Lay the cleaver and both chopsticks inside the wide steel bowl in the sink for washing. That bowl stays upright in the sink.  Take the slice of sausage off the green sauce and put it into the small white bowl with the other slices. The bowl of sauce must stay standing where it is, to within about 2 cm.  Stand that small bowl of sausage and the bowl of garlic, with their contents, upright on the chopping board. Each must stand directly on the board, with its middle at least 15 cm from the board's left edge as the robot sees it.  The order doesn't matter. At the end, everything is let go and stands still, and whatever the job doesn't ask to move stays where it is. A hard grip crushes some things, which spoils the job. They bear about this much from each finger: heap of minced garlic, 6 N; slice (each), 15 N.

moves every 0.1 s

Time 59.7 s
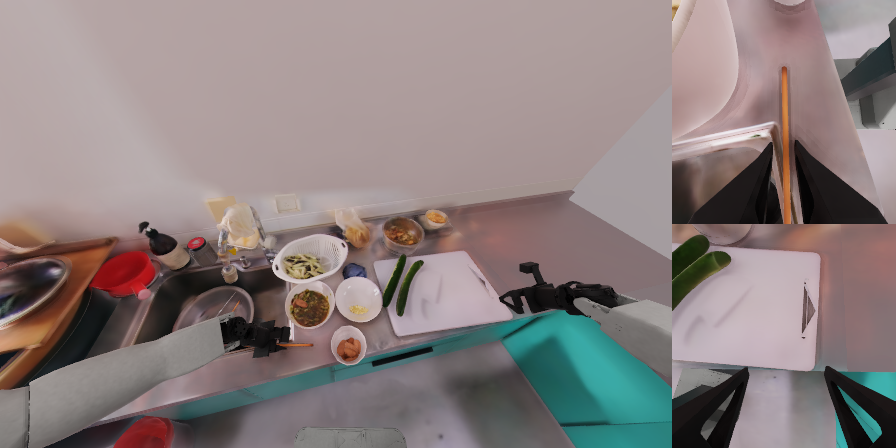C543 R650664332490586549598500520089e668582203 L457700309554584506498508400025e367592239 E500544

hold
L499502499500500500475
L499502499500500500475
L499501499500500500489
L500501498499500500495
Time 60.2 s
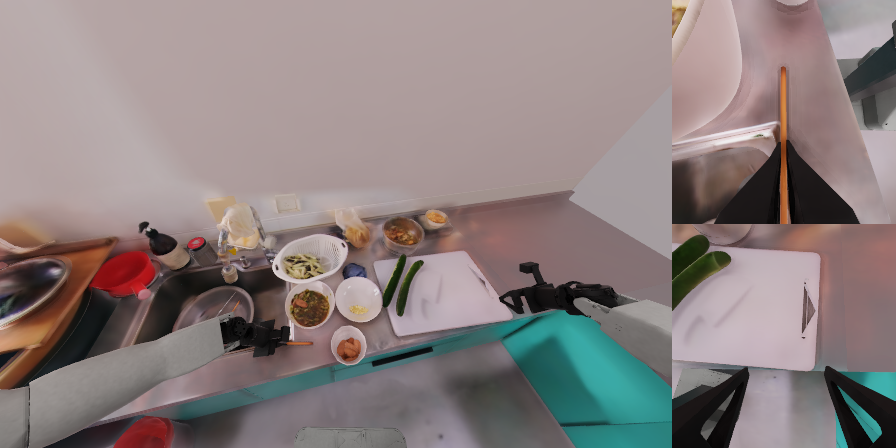C543 R650664332490586549598500520089e668582203 L457700310554584507498510400006e367592239 E500544

L500501498499500500495
L500501498499500500495
L500494499
L500487499
L492478503
L485472508
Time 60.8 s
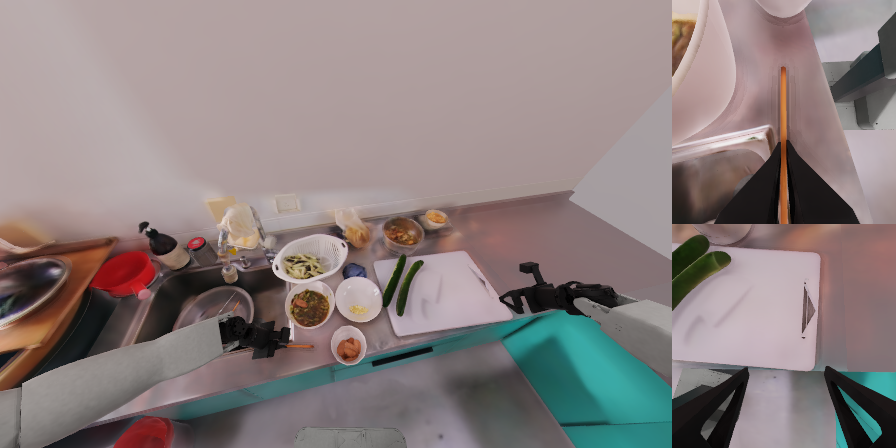C543 R650664332490586549598500520089e668582203 L457696307555584503496506400006e366591238 E500544

L485480510
L491490509
L498496504
L502498502
L502498502
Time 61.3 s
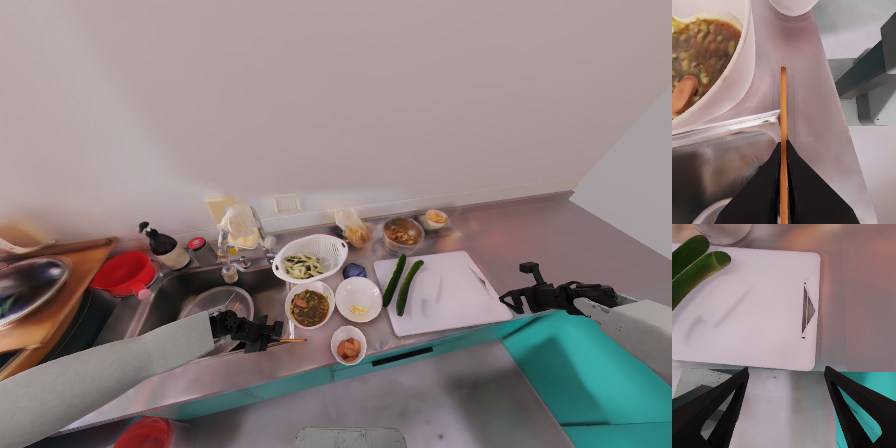C543 R650664332490586549598500520089e668582203 L452692310553585505498508400006e364587237 E500544

L502497503
L502498502
L501499501
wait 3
L489499501500497500495
L477499501500495500495
L465501501500492501495
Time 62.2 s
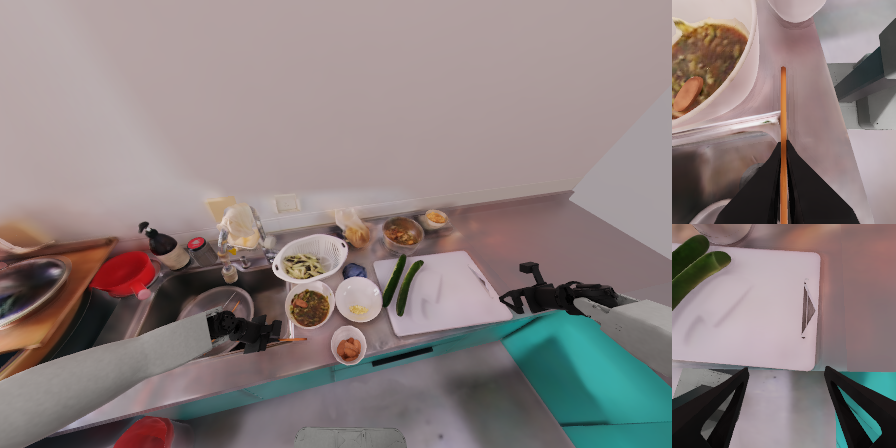C543 R650664332490586549598500520089e668582203 L450691310555583507502508400006e363585236 E500544

L455502501499491502495
L454501501499490502495
L456500501500490502495
L457501500499491501495
L456501500499491501495
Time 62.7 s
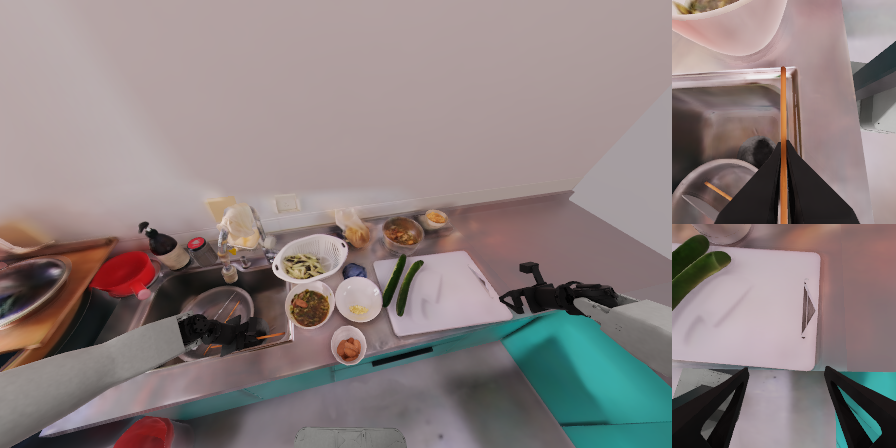C543 R650664332490586549598500520089e668582203 L431691311553584515518506402006e359577231 E500544

L468501500500494502495
L469500500500494502495
L465500501499492500495
L459500501499490500495
L467501500500493502495
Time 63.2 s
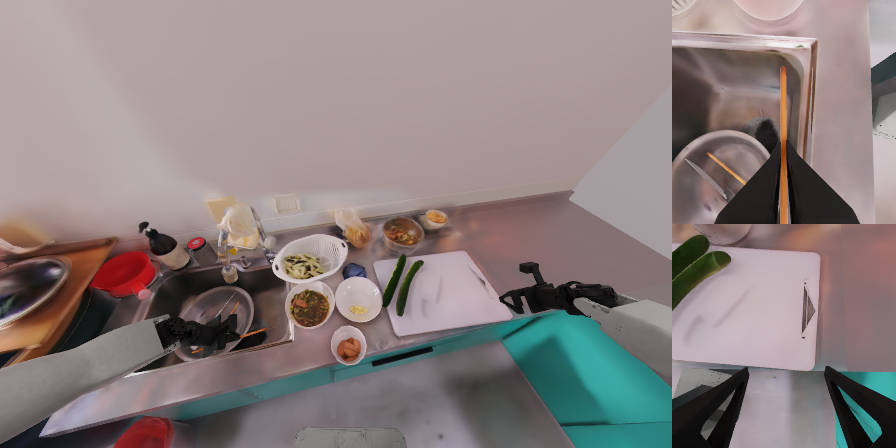C543 R650664332490586549598500520089e668582203 L416691313550584521530505405006e358572227 E500544

L467500500500494502495
L465500501499492501495
L459501501499490501495
L469501500500493501495
L468503503500492501495
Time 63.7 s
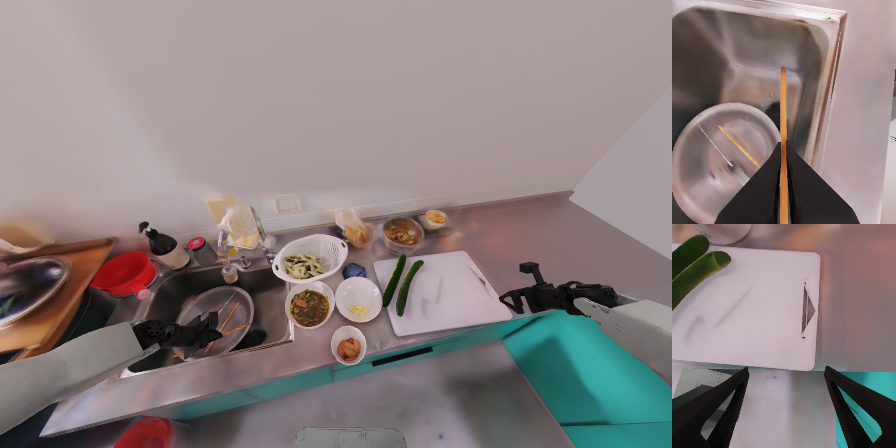C543 R650664332490586549598500520089e668582203 L401691314547584526542505409006e357569225 E500544

L465505507499490501495
L460506509499488501495
L474504505499492501495
L480508511499491500495
L479512519499488500495
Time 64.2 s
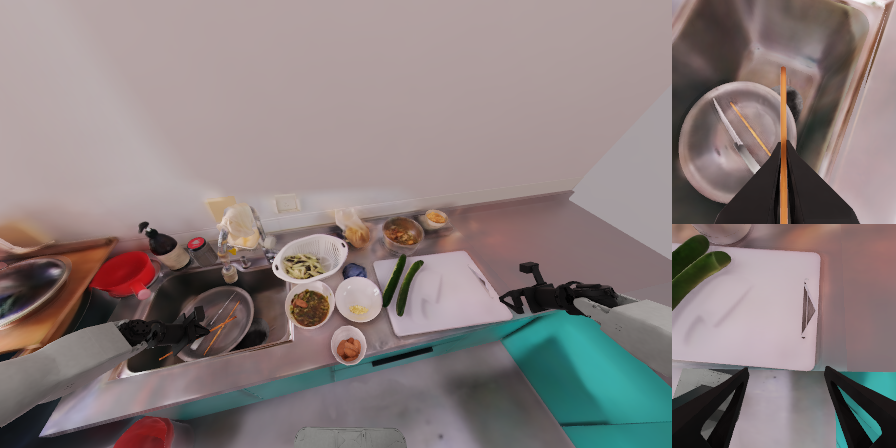C543 R650664332490586549598500520089e668582203 L387694319541585533557504418006e357570226 E500544

L479513519499488500495
L486517520499488500495
L489521525499486500495
L493521526500488500495
L497525522500489499495
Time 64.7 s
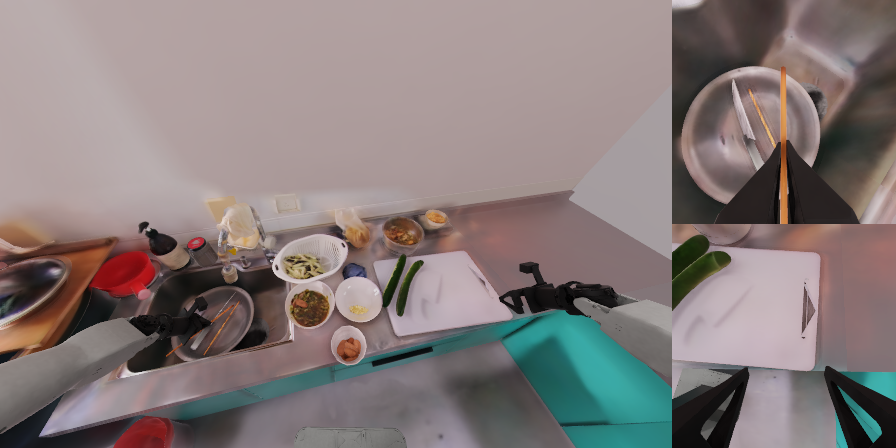C543 R650664332490586549598500520089e668582203 L381703330534585540574502433006e360580231 E500544

L495529520500488499495
L494533519499488500495
L499522511499493500495
L501524508499493500495
L498530509500491499495
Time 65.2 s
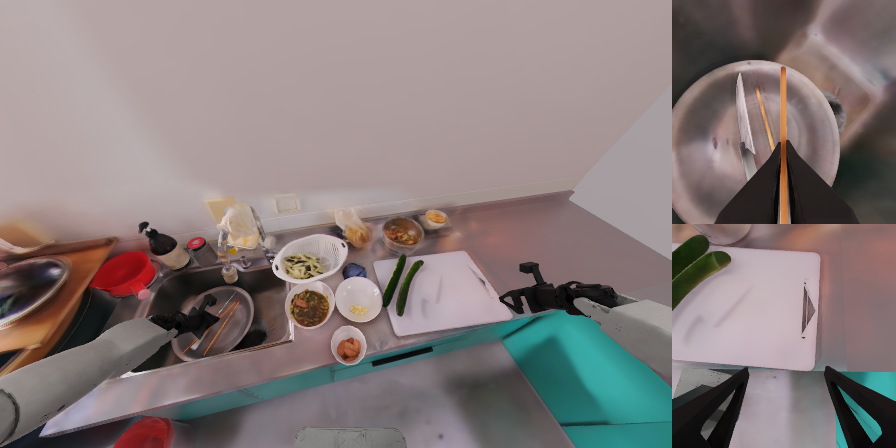C543 R650664332490586549598500520089e668582203 L380716338527585545584502446006e366592237 E500544

L492536509499489500495
L501528504499494500495
L505525504499495499495
L499525504499494499495
L494525504499493501495
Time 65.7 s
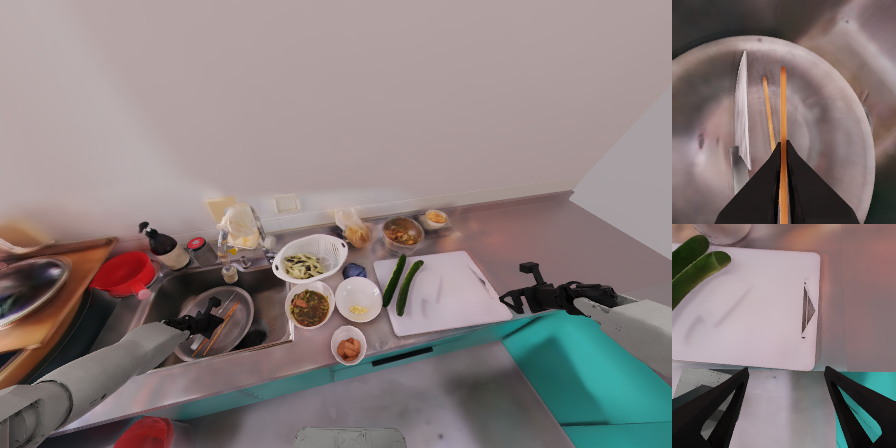C543 R650664332490586549598500520089e668582203 L378729341522585547591501458006e373603241 E500544

L497520503500495501495
L501516503500496499495
L501511502
L498509501500498500495
L498508500500498501495
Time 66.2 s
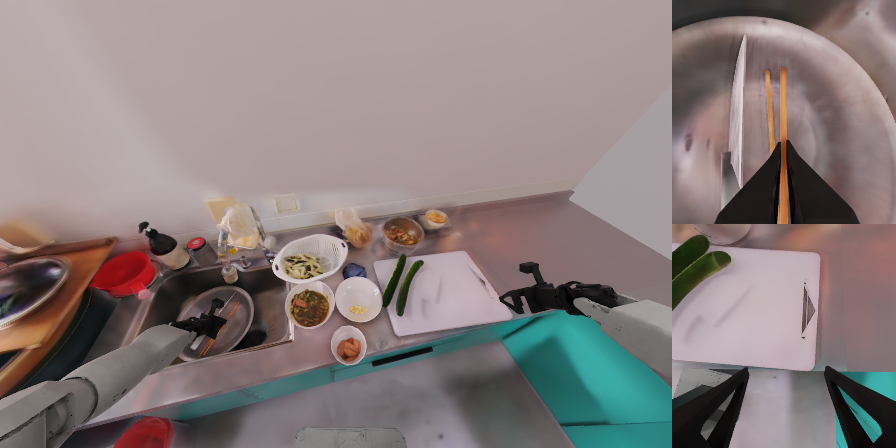C543 R650664332490586549598500520089e668582203 L378735343519585549593501463006e378609243 E500544

L497508500499497501495
L499508500
L499508501500498500495
L499508501500498500495
L499506500
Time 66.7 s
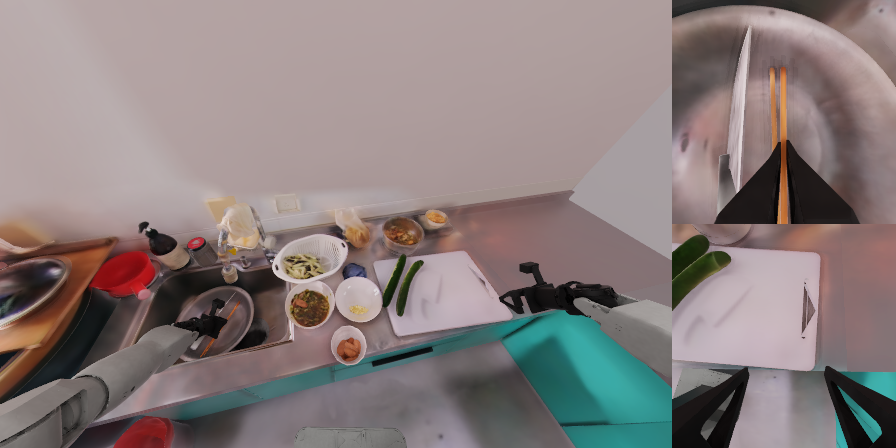C543 R650664332490586549598500520089e668582203 L378738344517585550594501466006e381611244 E500544

L500504499499499500525
L499502499499499500525
L499501499500500500518
L498500499
L498500499
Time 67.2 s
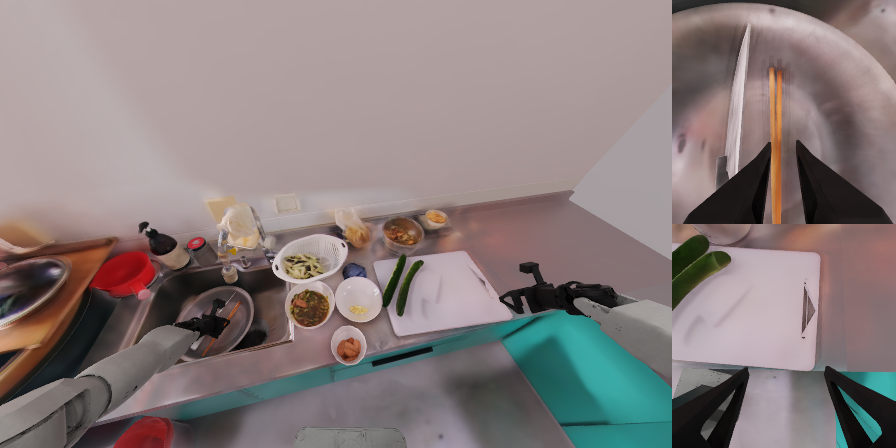C543 R650664332490586549598500520089e668582203 L378739344517585550594500466029e381612245 E500544

L498501498
L499500499
L499500499
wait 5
R489500500500498500500 L500490496499500500500
R477501500500497500500 L498480491
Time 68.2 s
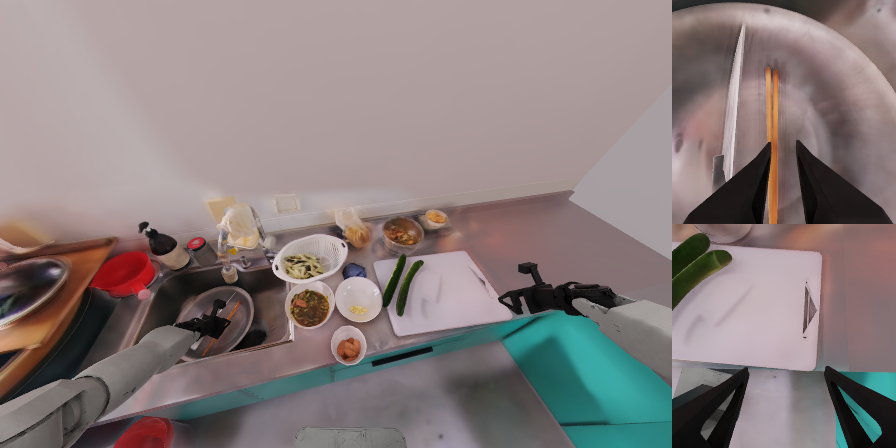C543 R647665331489587549598500521089e668583203 L380737343519585549594499466029e379610243 E500544

R465500501501495500500 L495471486498500501500
R462496503502495500500e502495512 L488466483497499502500
R462496503501495501500e502495513 L488464483497499502500
R464494504501495500493 L491464485
R466490510503495499493 L494466485498499501500
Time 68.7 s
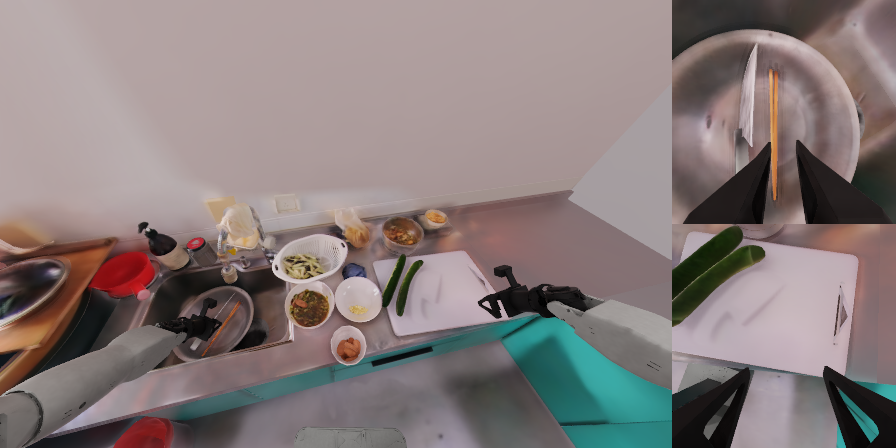C543 R630665331486587548596499529084e668584207 L378722336516587546594500467029e368596236 E500544

R461495507502495501500e496512510 L495467483
R471499502500497502500e499503510 L495476488
R474495504501497501500 L493476488498500501500
R471492508503496499500 L493472486497499502500
R463495506502495500500 L499466485497500500500
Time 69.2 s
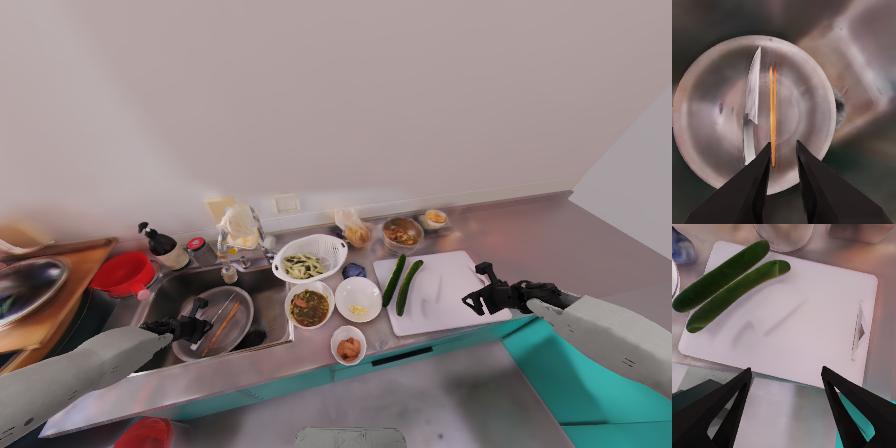C543 R615665333483586548593499535082e666589211 L377709329516589543594499467029e361583230 E500544

R468500500500496502500e497507510 L494474490
R471499501501497501494e498504512 L491476491
R471495504502496500494 L495474488498499502500
R466490510503495500500 L500471485
R471495505501497501500 L498479490
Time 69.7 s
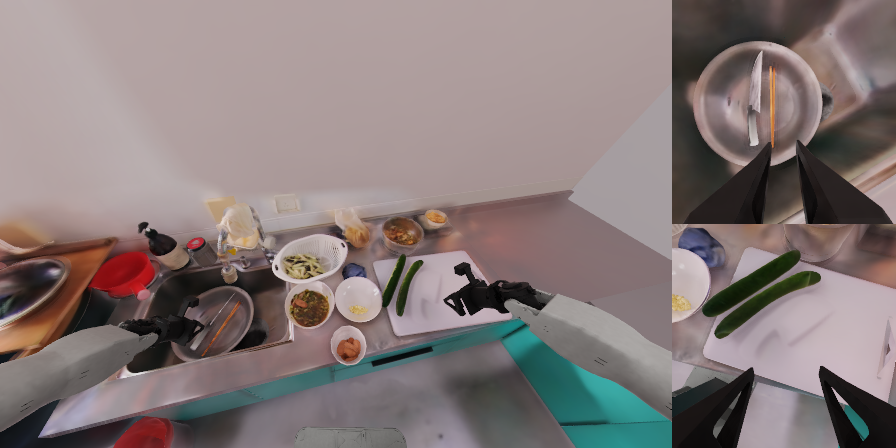C543 R599665334479586547591500542076e663596215 L376696324515590541595499468029e357571225 E500544

R469500500500497501500e495507513 L493484493499500501500
R466501500501496501500e495506516 L494487494
R461497504501495501500 L499486494
R474489510503497501500 L500490497
R472493507502497501493e494507516 L498495498
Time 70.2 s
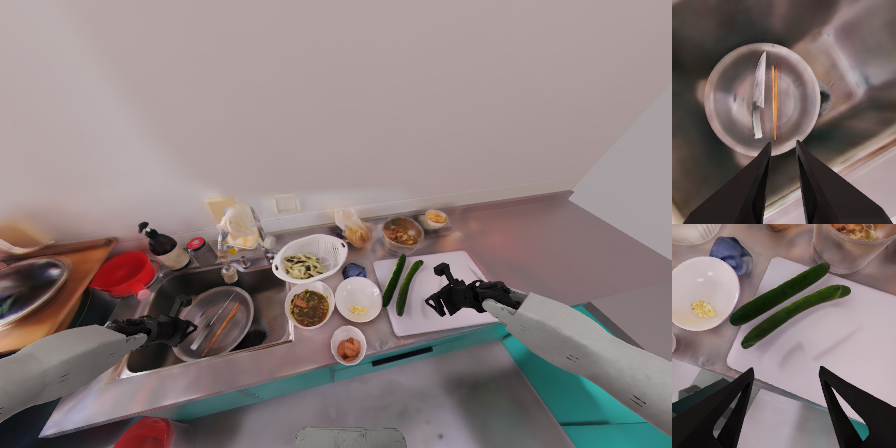C543 R584666334475585546588500547075e659602221 L375691321514590540595500467029e356565223 E500544

R468499502501496500493e493506519 L498498500
R460500501500494500500
R471492507502496501500
R471492507502497501500
R468498502501496500500e492505520
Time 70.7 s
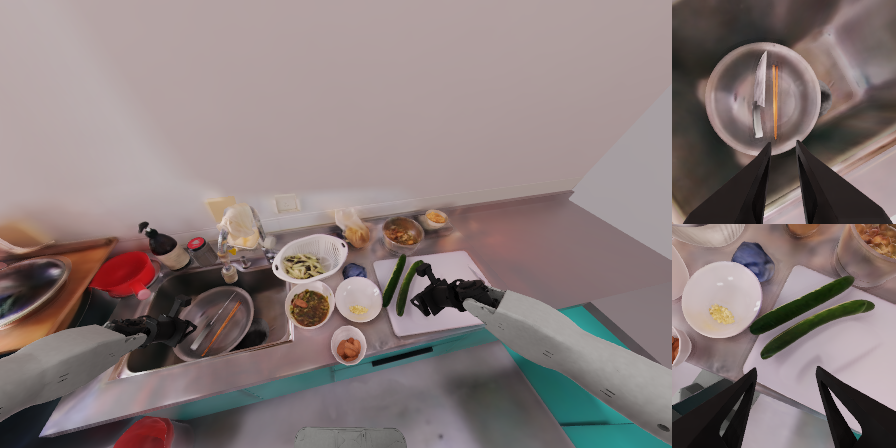C543 R571667334473586544585499553069e655607228 L374691321514591540595500468029e356565223 E500544

R460501500500495501500e490505525
R470496504501496502500
R472490510503497501494
R468494508503497500494
R460499502501495501500e486506526
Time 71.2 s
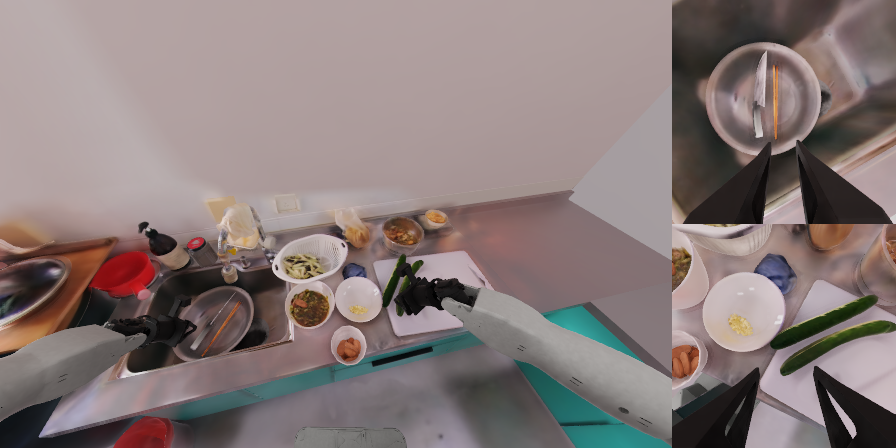C543 R555667335470585543581499559063e650611237 L374691321514591540595500468029e356565223 E500544

R468501498499496502500e493496525
R472496504501496501500e493495526
R472490514504497500500
R464493511503496500500
R468498501500496501500e487501523
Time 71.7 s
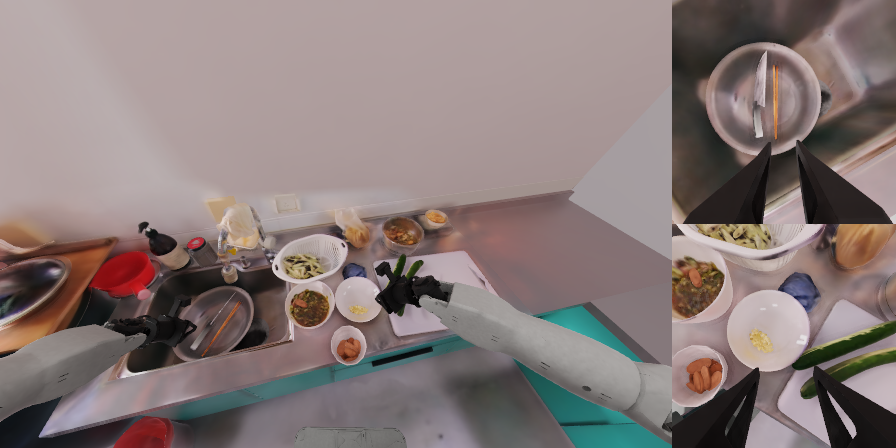C543 R539667336466584541576500564063e644613248 L374690321514591540595500468029e355565223 E500544

R469501497499496501494e489497524
R471499504501496500494
R467491514504497501500
R470494505501497501500e486497525
R469499499500496501500e487494527
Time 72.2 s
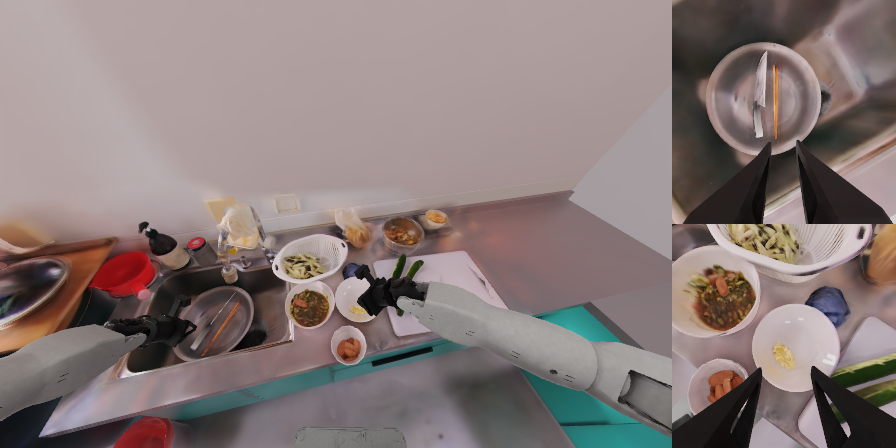C543 R524669334462585537572501570057e637614258 L374690321514591540595500468029e355564223 E500544

R468500502500495500500
R464493512503496501500
R470493506502497501500
R470498500500497501494e484491527
R467501500500496500494e482487532
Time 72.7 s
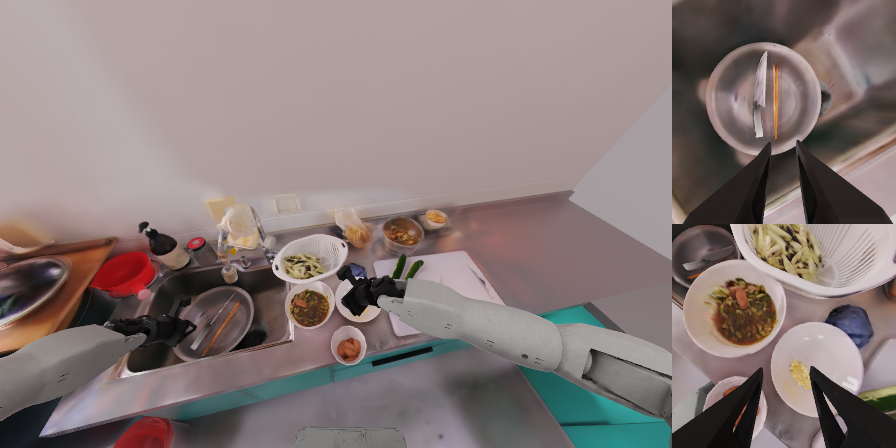C543 R511670334460585535567501574053e629614268 L374690321514591540595500468029e355564223 E500544

R461500504501495500500e475489535
R468488512503497501500
R468489508502497502500
R467499502500496501500e477492524
R463504500500495500500e473490528
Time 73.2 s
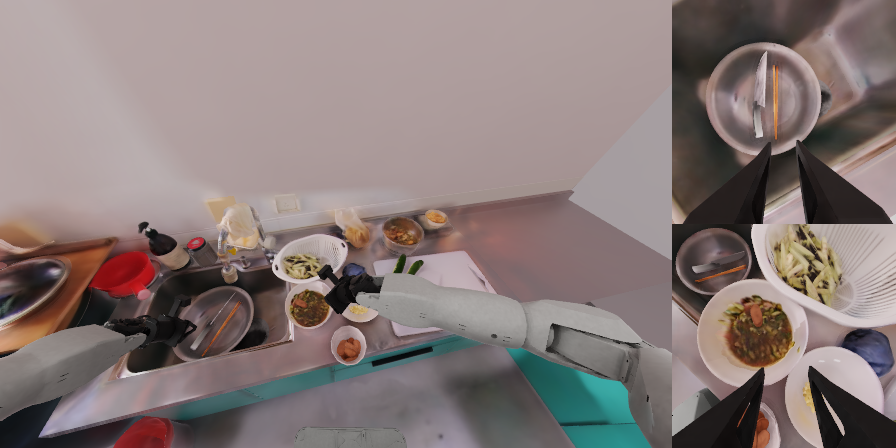C543 R497669337458584534564500577051e620611278 L374690321514591540595500468029e355564223 E500544

R470497500501496500500
R469491509502497501495
R467500506500496500495e472491522
R464507504500495499500e467490524
R470500502500496500500
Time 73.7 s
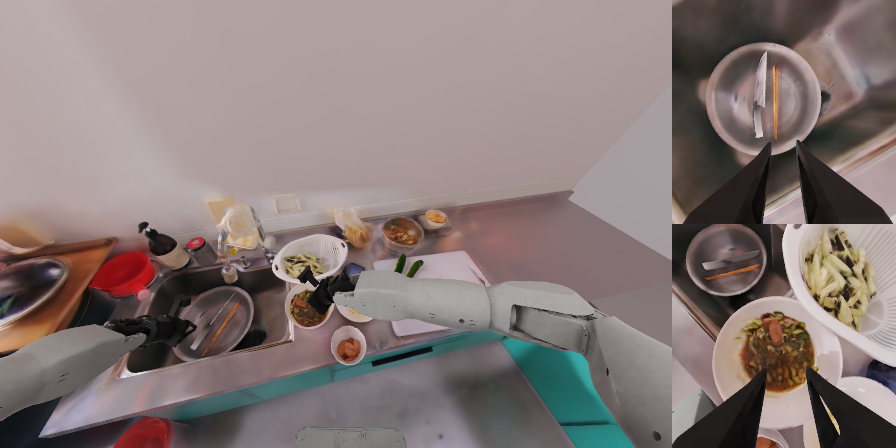C543 R480672337456585529556501583046e607608290 L374690321514591540595500468029e355564223 E500544

R476502507500497500500
R482513508499497498500
R487518509499498496500e477495512
R487514504498498496500e479494511
R486506503499498498500
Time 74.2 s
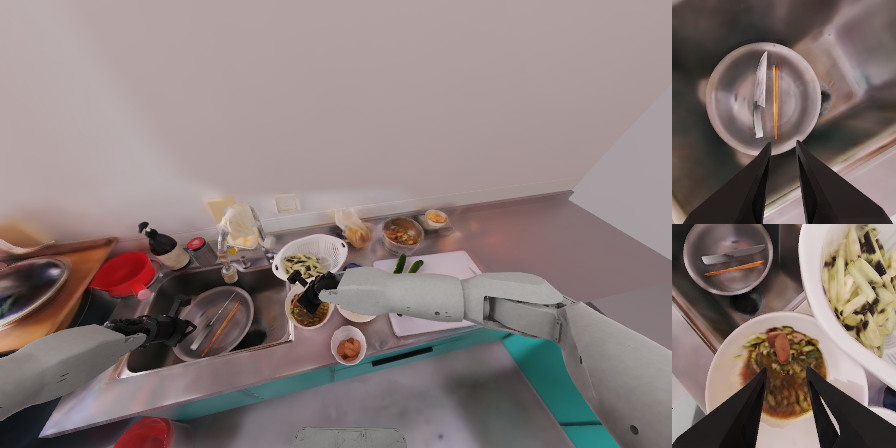C543 R473679339458587525553501585046e597607294 L374690321514591540595500468029e355564223 E500544

R489501505
R494504504500499499500
R496506503
R497507504499500498500
R496506502
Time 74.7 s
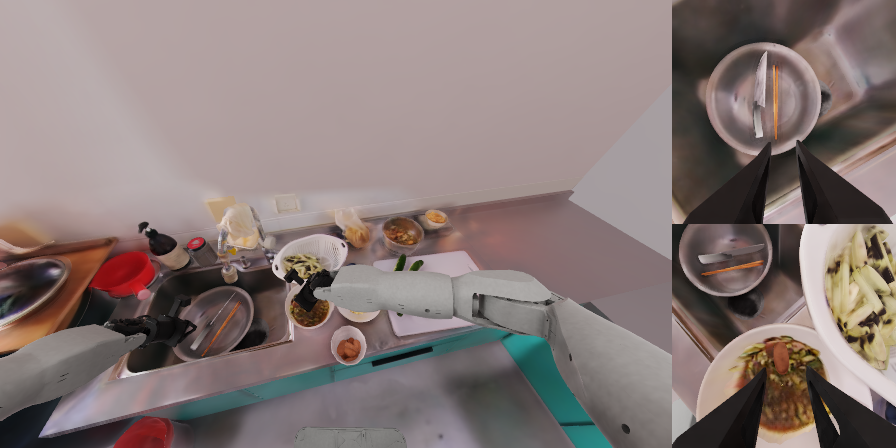C543 R471681342459588524552501585046e593607296 L374690321514591540595500468029e355564223 E500544

R495505501499499498500
R495506501
R496503502
R498500501
hold
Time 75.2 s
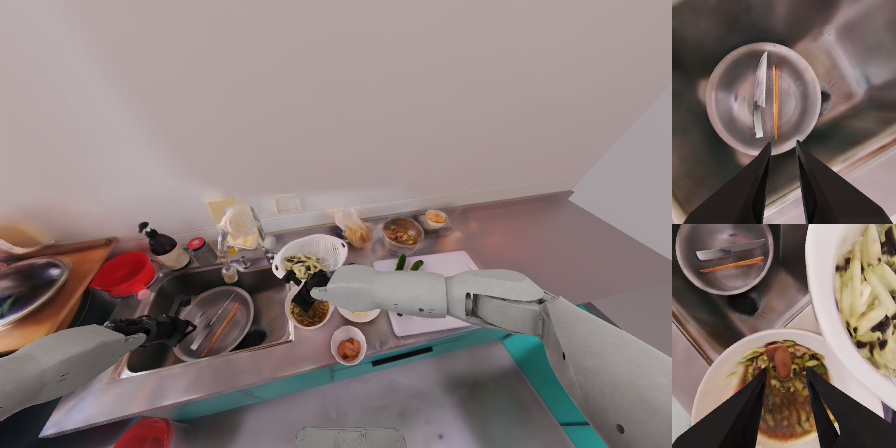C543 R469683342461589523552501586046e590607296 L374690321514591540595500468029e355564223 E500544

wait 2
R499503501
R499506500
R499506499
R498506498
R496506498
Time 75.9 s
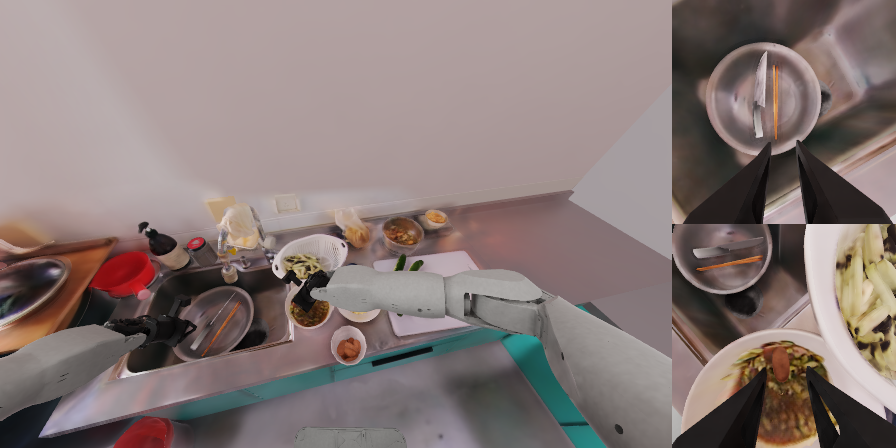C543 R469684342461589524552500586046e590607296 L374690321514591540595500468029e355564223 E500544

R497507498
R497507498
R498508497
R498507498
R499506497
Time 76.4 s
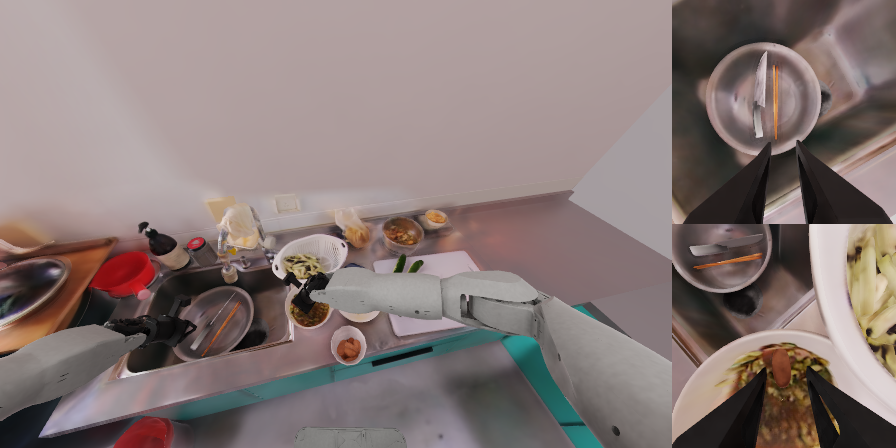C543 R469687342461589524552500586046e589608296 L374690321514591540595500468029e355564223 E500544

R499505497
R499505498
R500506498
R500505498e499507495
R500505497e500508494
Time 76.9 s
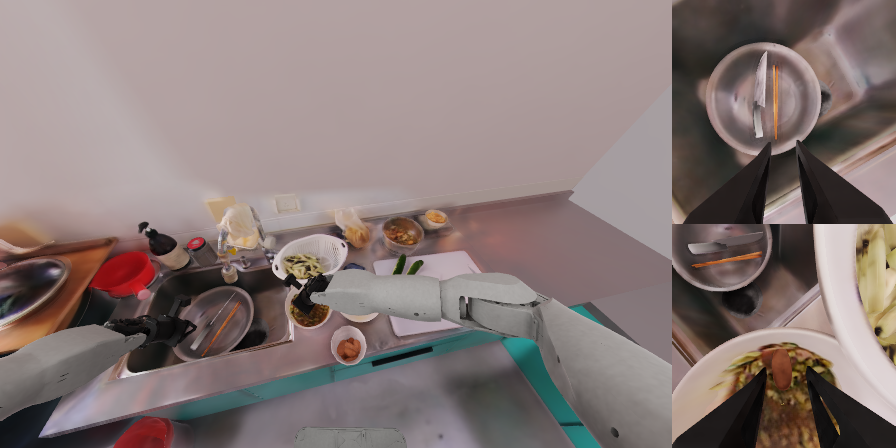C543 R468689342461589524551499586046e588609295 L374690321514591540595500468029e355564223 E500544

R501506496
R502506498
R502505499
R502505500
R501505499
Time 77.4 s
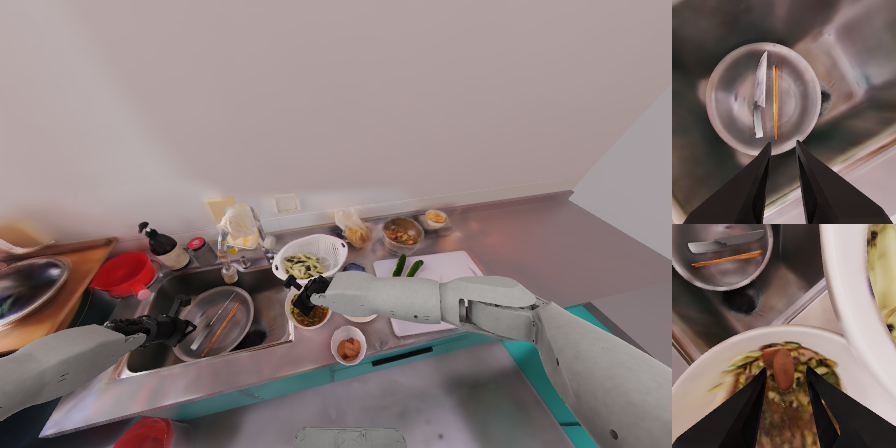C543 R469690341461589524551500586046e588611294 L374690321514591540595500468029e355564223 E500544

R502506498
R502506498
R500500500
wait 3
R501501500500500500495
R501501500500500500495
R501501500500500500495
